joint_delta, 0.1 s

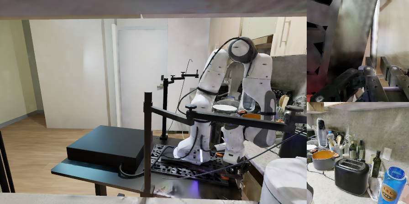R joints -9 15 -8 -167 128 159 -70, 217 -66 79, 24 20 -95, 94 21 28, 19. Camera -57 -921 687, -23 94 -23, 97 24 0

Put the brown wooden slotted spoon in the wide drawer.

R513359554447400586679507
